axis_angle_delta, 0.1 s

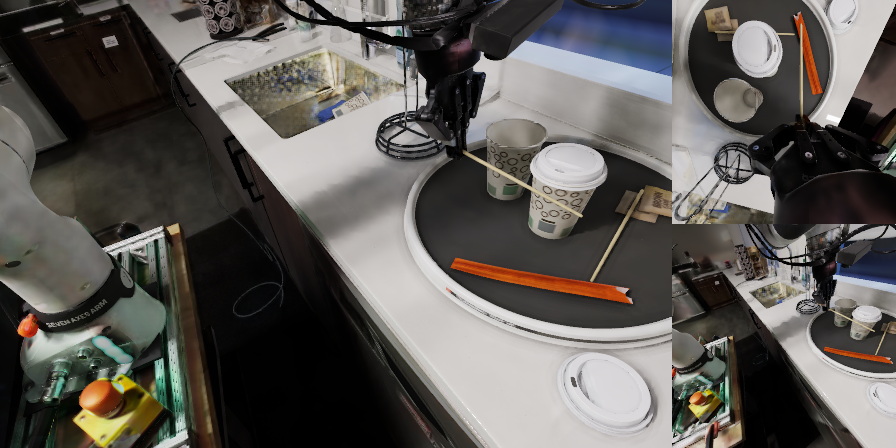R 563 -118 169, 8 -11 -99, -91 -41 -3, 4. Camera 278 -488 473, 18 71 -68, 91 -38 -16

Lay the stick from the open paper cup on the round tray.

position: 0.0 -0.5 -3.6; rotation: -0.86 -0.30 0.42 5.1; gripper: 0.0
